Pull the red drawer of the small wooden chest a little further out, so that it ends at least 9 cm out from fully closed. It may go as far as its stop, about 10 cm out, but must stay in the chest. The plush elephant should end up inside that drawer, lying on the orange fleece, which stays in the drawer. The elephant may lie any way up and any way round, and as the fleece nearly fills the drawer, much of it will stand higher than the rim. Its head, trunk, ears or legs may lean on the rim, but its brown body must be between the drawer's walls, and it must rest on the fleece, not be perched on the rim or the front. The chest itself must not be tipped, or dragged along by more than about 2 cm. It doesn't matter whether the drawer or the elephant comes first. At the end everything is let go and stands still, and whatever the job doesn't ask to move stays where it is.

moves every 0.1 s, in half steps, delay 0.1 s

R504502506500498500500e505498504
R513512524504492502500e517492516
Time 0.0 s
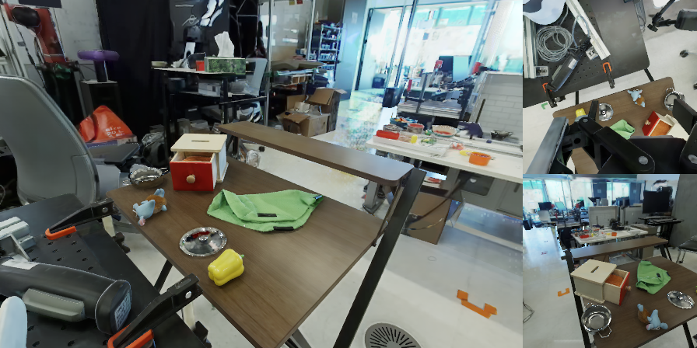C524 R417469352488599493450500586089e375397249

R530526551508484501500e534482537
R548544583512472503500e558474561
R564566610514464502500e581468589
R578588634516456503500e604468615
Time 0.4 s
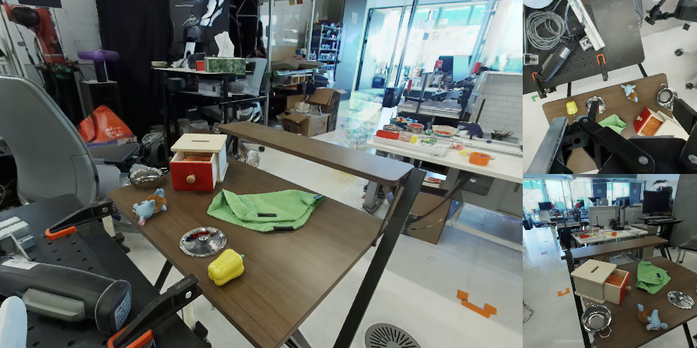C524 R421473359489599498443496582089e378395253

R589610652517448501500e622474638
R596634662518442499500e634486659
R596658666519440497500e639504674
R596680662519438493500e639526683
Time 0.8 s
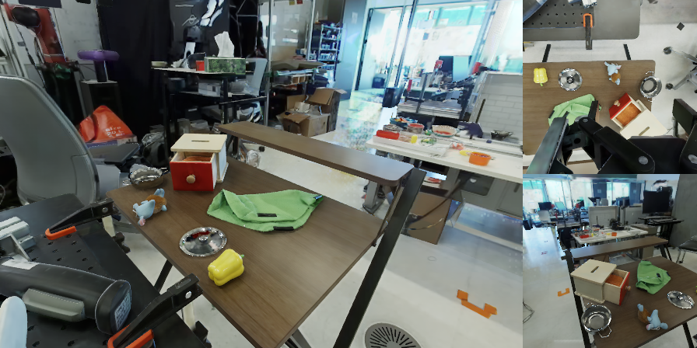C524 R433489379489599506424488564089e392392270

R591698653518436490500e633548687
R585710637517436486500e621568684
R576716620515438482500e610586675
R567712600513442480500e594598661
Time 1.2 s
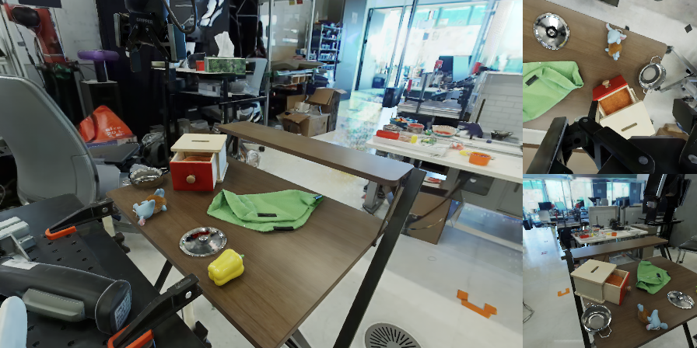C524 R446519399491599514408487537089e410398294

R557700583512446479500e580604644
R547680565511450481500e563604623
R539652550508456482500e547594600
R533618539507464484500e533578578
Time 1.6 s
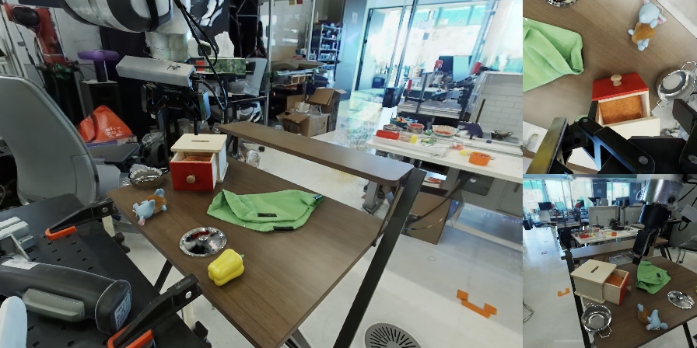C524 R453549408495598518401493511089e422411313

R525576531506474487500e518556552
R519538526504484491500e508532532
R514510522501490492500
R512496517501494494500
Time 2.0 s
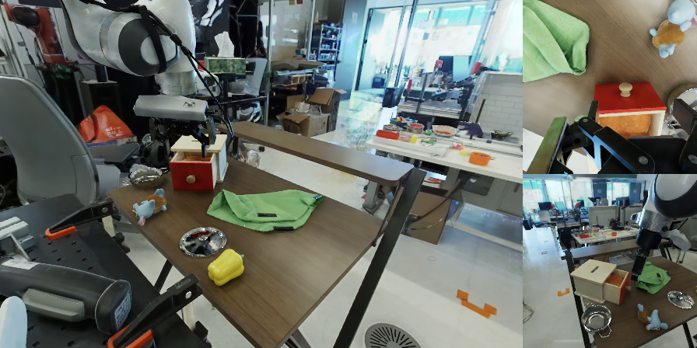C524 R455563411497598520400497500089e426419321

R511494514501496494500
R508496510500496496500
R510496507
R508498506
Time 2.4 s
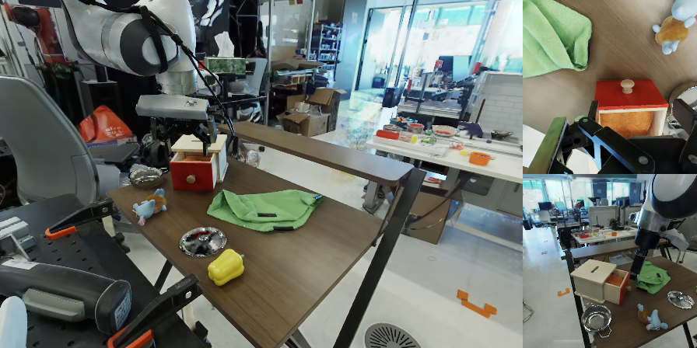C524 R455562412498598520400499499089e426420322

R505500502
hold
hold
hold
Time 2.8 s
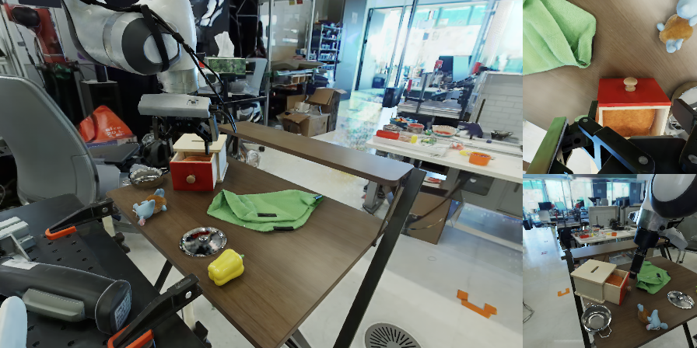C524 R456562413500598520400500498089e425420322

hold
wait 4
R496526500500500500482
R492552499500502500482
R492570503500502500475
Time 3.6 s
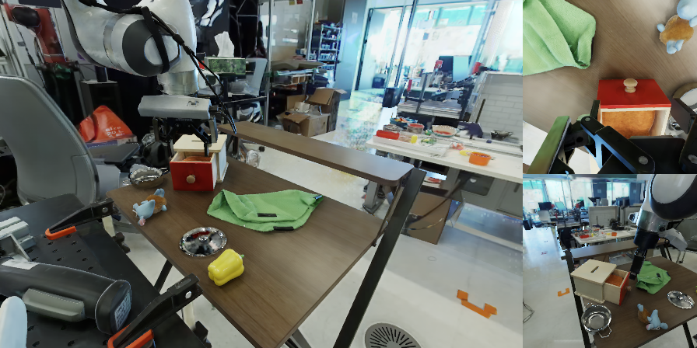C524 R456563412499598520400500497080e426421323

R494576508503502499485
R499558513505502498492
R503550517
R504538520505502498495
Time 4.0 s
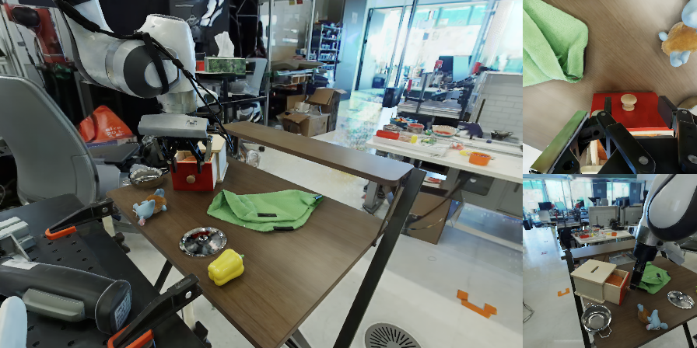C524 R454573411499598518400499498060e427426327

R504532521505502498495
R503522519
R503520517
R502518514
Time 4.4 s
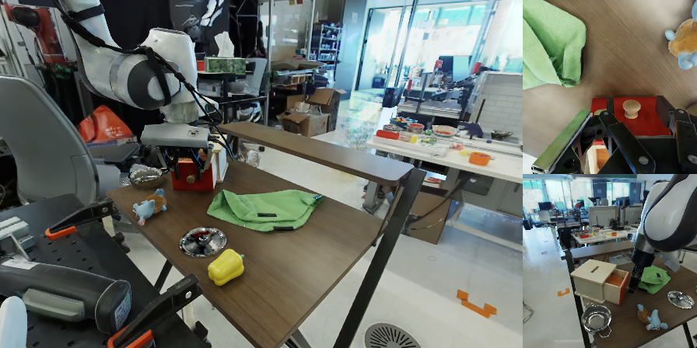C524 R455578413498598519400499498055e428431330

R502518514
R502518514
R502520514
R503520512
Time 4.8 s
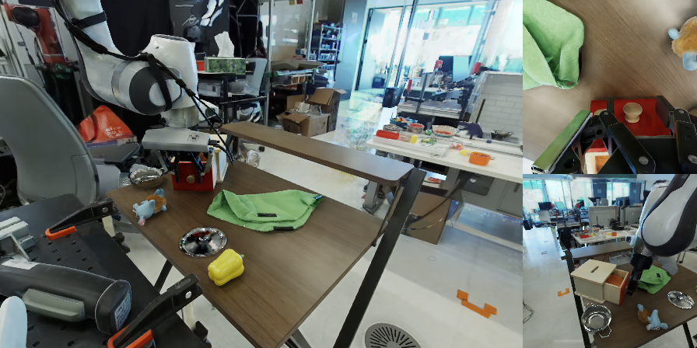C524 R454581414498598519400499498055e429433331

R504514511
R504508511
R505502509
R505498509
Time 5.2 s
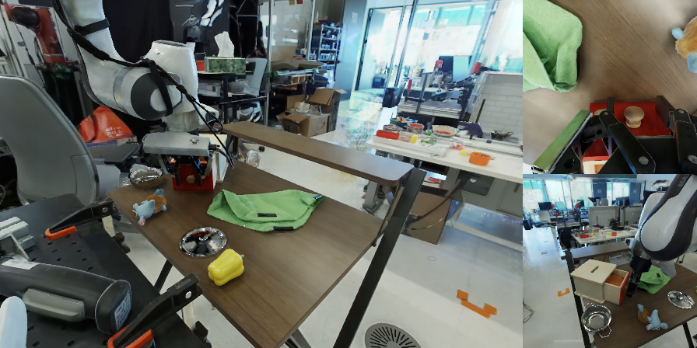C524 R454583414498598519400499498055e429435332

R503498508
R504498506
R502500505
hold
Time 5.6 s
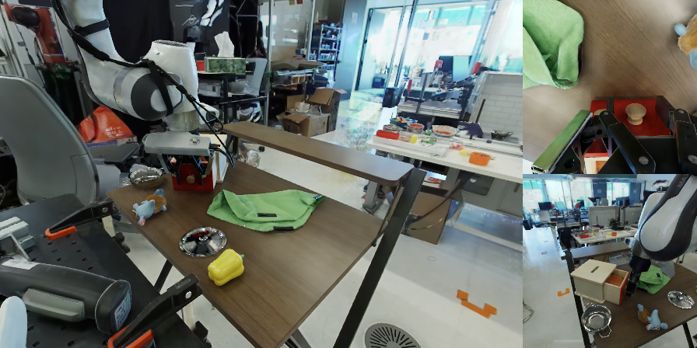C524 R455583415499598520400499498055e429435332

hold
hold
hold
R499498497500500500460
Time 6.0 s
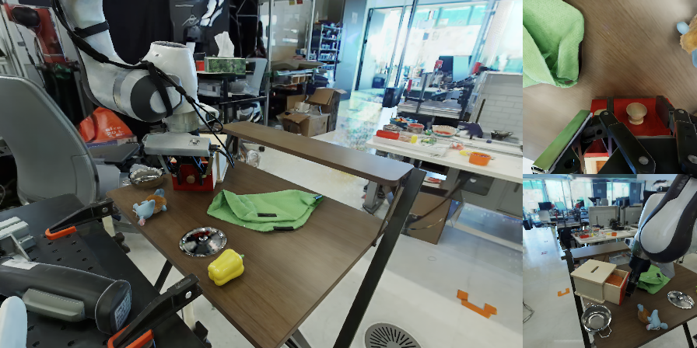C524 R455583415500598521400500498055e429435332

R499498497500500500460
R499498497500500500460
R499498497500500500460
R499498497500500500469
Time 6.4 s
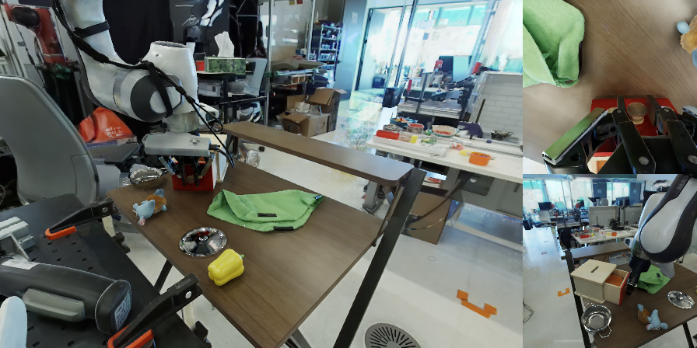C524 R455583416500598521400500498028e429435332

R499498497500500500477
R499498497498500499477
R499498497498500499477
hold
hold
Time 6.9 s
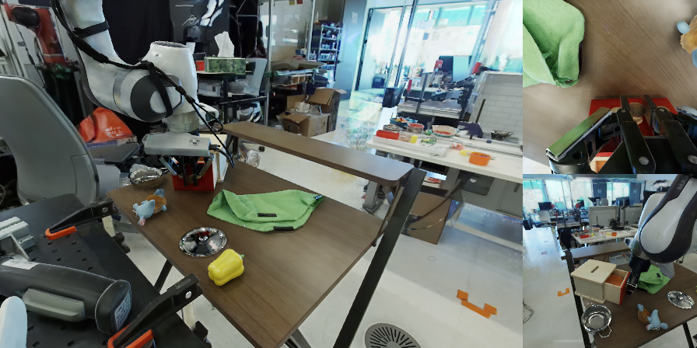C524 R455583416500598521400500498023e429435332

hold
hold
R498500486
R499500473
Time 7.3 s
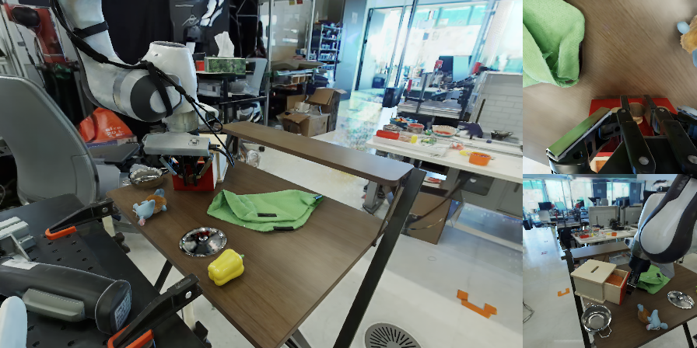C524 R455583416500598521400501498023e429435333

R499502464
R499502462
R499502464
R499500473
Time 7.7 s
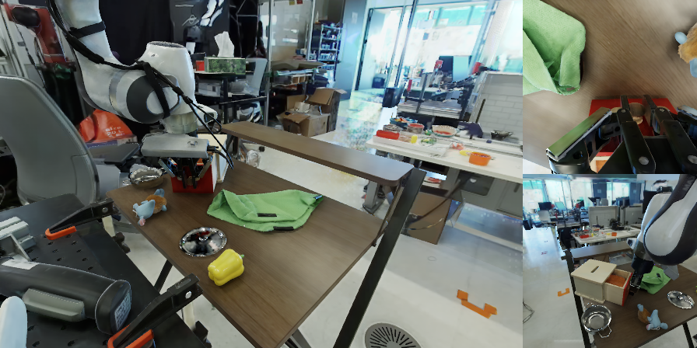C524 R455583412501598520400501498023e429434332

R500500476
R500500476
R501500474
R499500473
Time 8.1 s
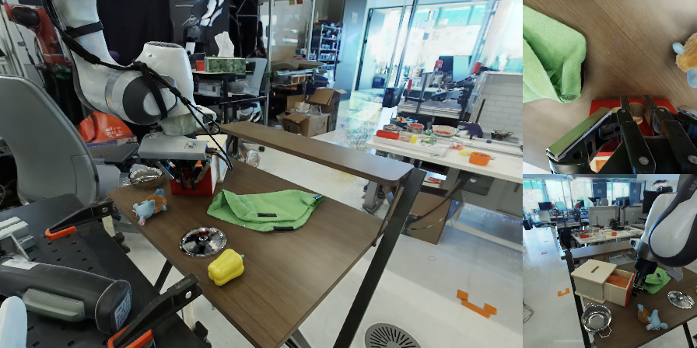C524 R455584409501598520400501499023e429433331

R501500478
R500500485
R500500489
R501500494
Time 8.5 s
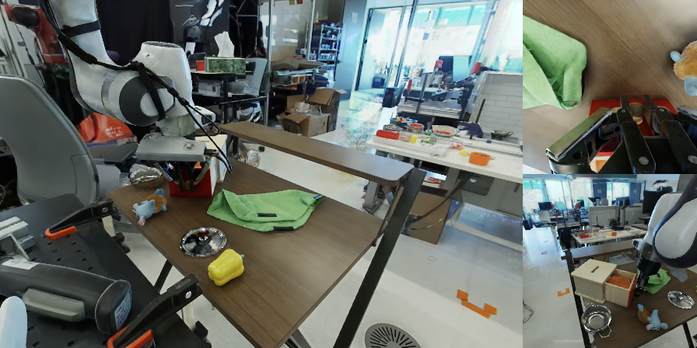C524 R455584407501598519400502499023e429432331

R501500494
R500500496
hold
hold
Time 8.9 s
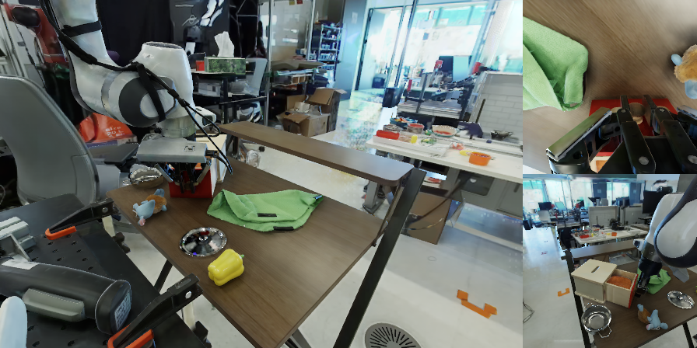C524 R455584406501598520400501498023e430432330

R497498501
R497498503
R497498503
R497498503
R497498503
R497498503
R497498503
R497498503
R497498503
R497498503
R497498503
hold
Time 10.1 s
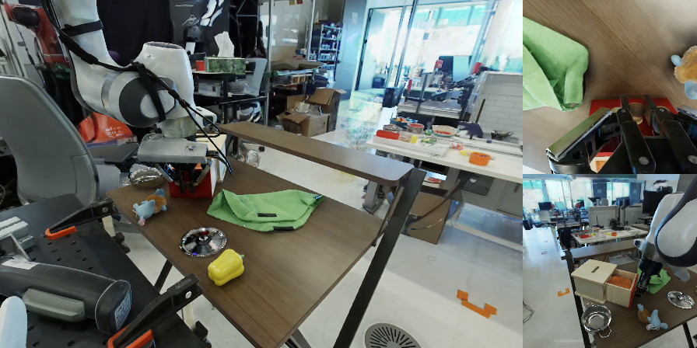C524 R455584406500598520400501498023e431432330

hold
hold
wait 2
R501500498499502502521
R501500498499502502521
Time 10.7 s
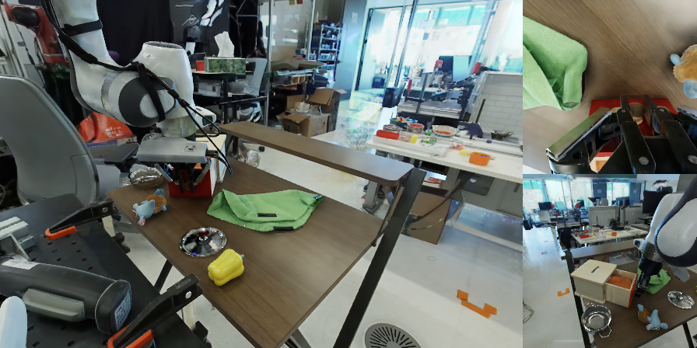C524 R455584407500598520400501498023e431432330

R502500496499502502530
R502500495500500500522
R502480481493514501519
R498460471488526503510
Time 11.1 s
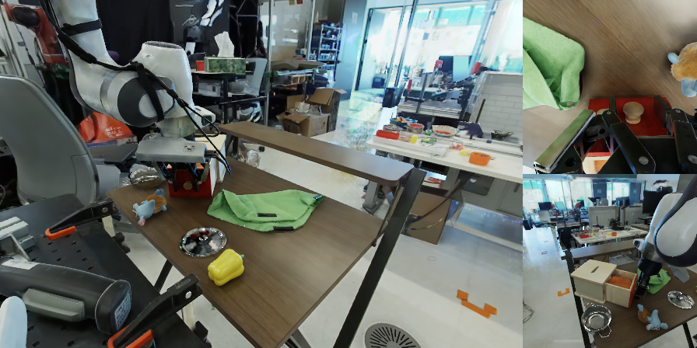C524 R454584407499598520400500499052e430431330

R484450462481534503519
R472446459479538502512
R457460459480538500520
R452476461482534501511
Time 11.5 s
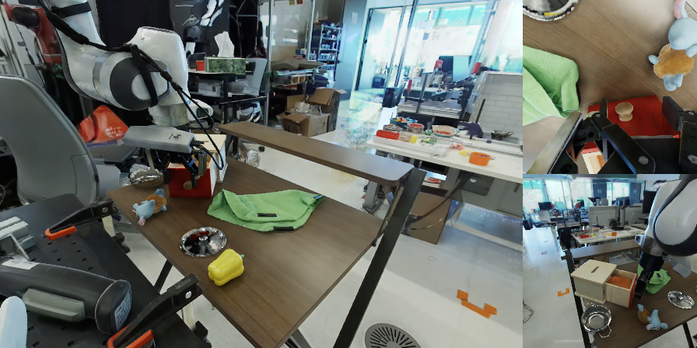C524 R451578403499599513401497515070e424426329

R457490463485530500509
R468498468487524501510
R482502472487520499509
R490502478490516498506
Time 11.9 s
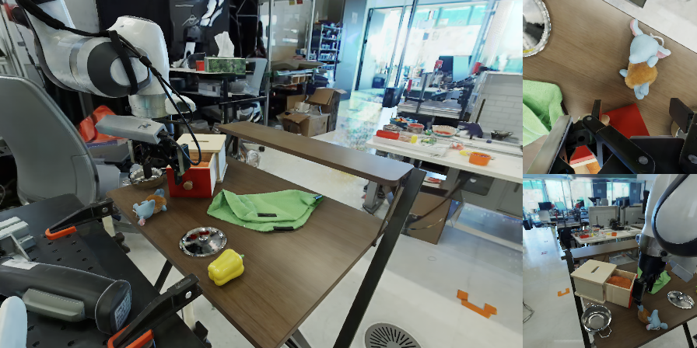C524 R442576400499600506404497529086e415422329

R496500480492514499500
R497500483492512499500
R496498485494510499500
R498498486494510499500
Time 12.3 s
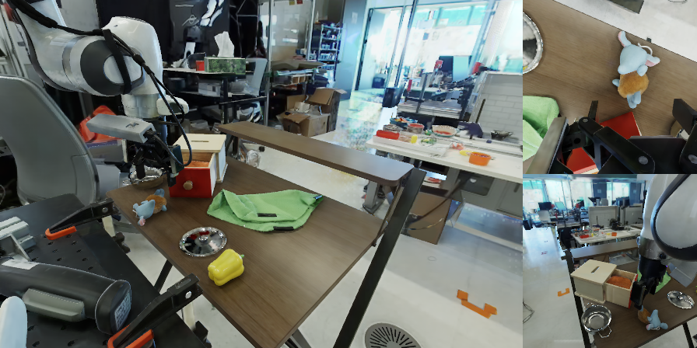C524 R438576398499600503407498536089e412422330

R497498488495510498500
R503498488495506498500
R507498490496504498500
R510498492
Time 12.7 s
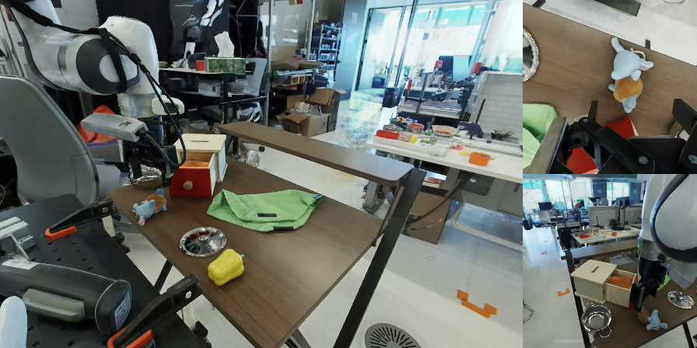C524 R436576397499600501408499539089e410422330

R515498491
R515498491
R515498491
R511498494
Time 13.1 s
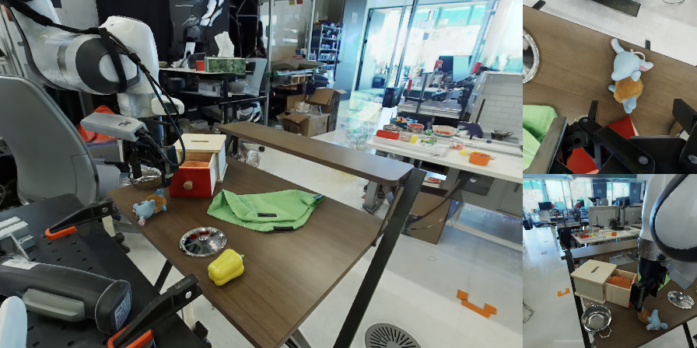C524 R436576397499600501408499540089e410422330

R506498496
hold
hold
hold
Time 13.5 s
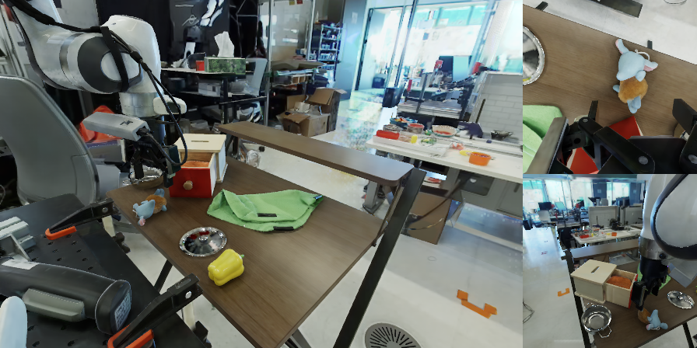C524 R438576396499600500409499541089e410421330

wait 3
R498530504
R496560509498502499500
R495570511
R497582516
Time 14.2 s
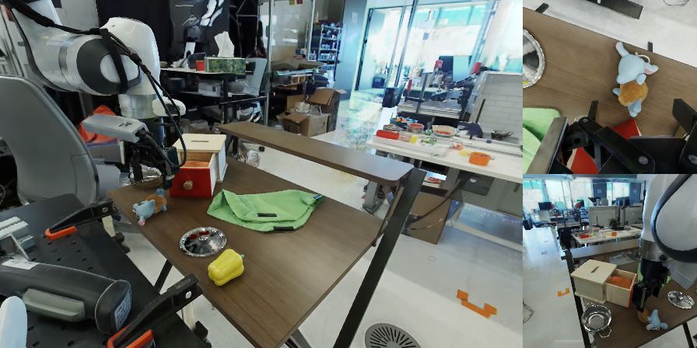C524 R437578395499600499409500541089e410422330

R498584523
R501580527505502498491
R500574529507502499491
R500556529507502499460
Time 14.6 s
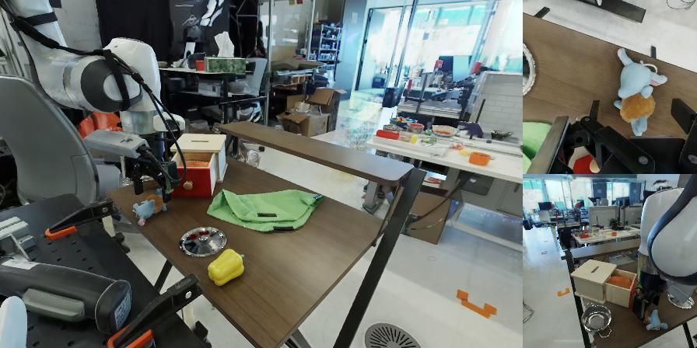C524 R437587394500600496409501540079e410428335

R501540527506504501460
R501528527506504501460
R501522527508504501460
R500522524508502501460
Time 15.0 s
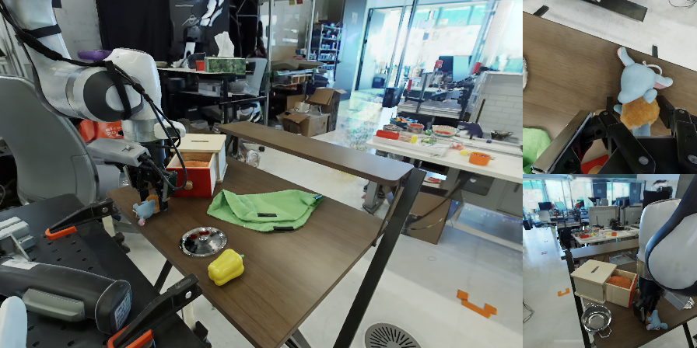C524 R437589395500600497409502541051e410431336

R499522522506502501460
R502522516504502500464
R501518512504500500470
R501516507502500501470
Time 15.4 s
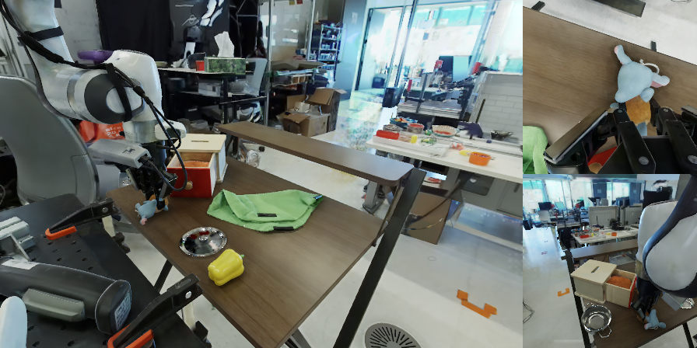C524 R437590397500600499409501542030e411432337

R499516502502500501470
R499516502
R500516500
R500516500
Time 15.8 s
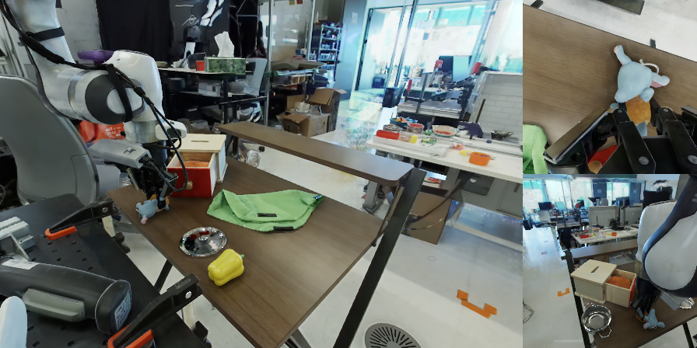C524 R437590397500600500409500542030e411432337

R500516500
R499470482500484500490
R499426464500470500490
R500382447500458500490
R499344429500450500490
R496366435497462501490
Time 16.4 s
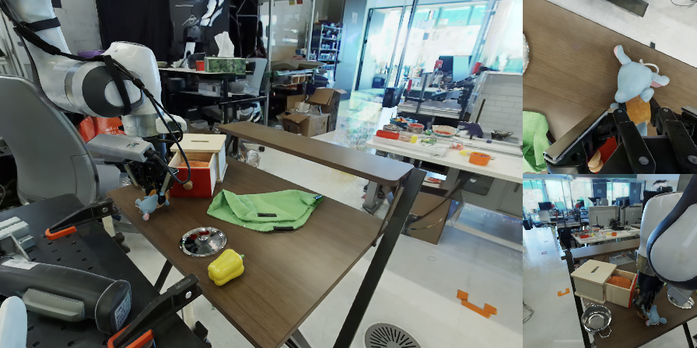C524 R438584396501600501405500531030e411427333

R498366440495458502490
R502370451495452502490
R515386487496444500490
R527398519496440500490
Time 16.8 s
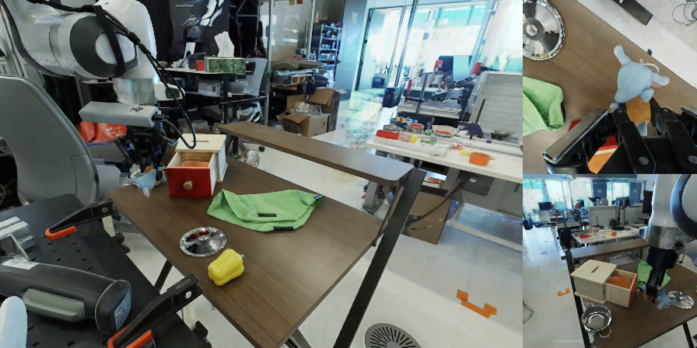C524 R439567393500600502401500511030e411415323

R530430544496446500490
R535458564494452499490
R535480573494458499490
R529496557494468499490
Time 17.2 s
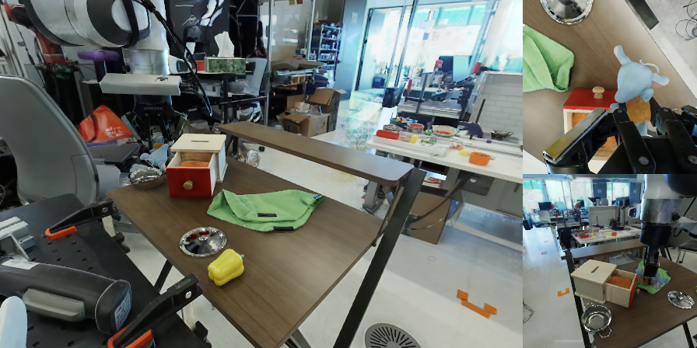C524 R443555401500600502401500487030e413411319

R531506562494470499490
R535508568494468499490
R537506574494468499490
R534504566494472499490
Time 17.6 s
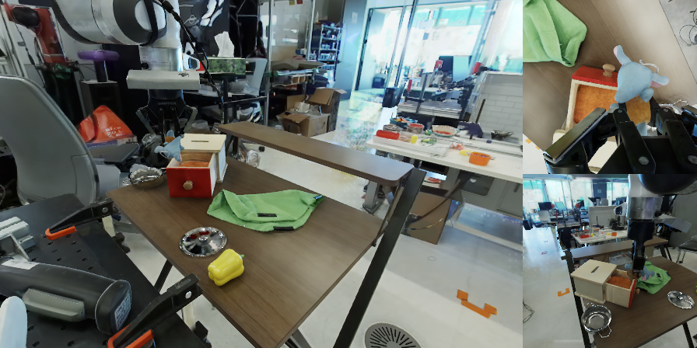C524 R447555411500600502404500474030e416416323

R530512555495474498490
R526518545495474498490
R522520534495476498490
R520518529494478499490
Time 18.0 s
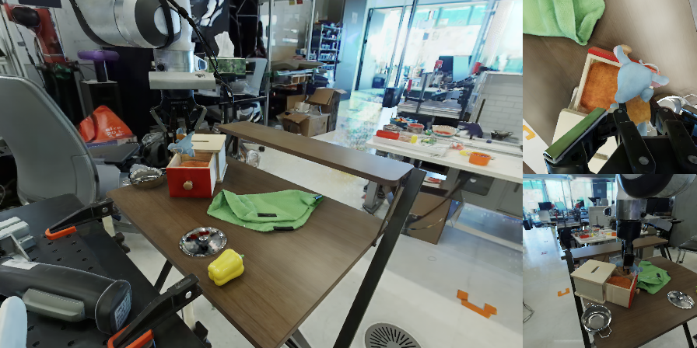C524 R450556420500600502407500464030e418422328

R519514522494480499490
R518510519495482498490
R515508516495484498490
R514506513495486498490
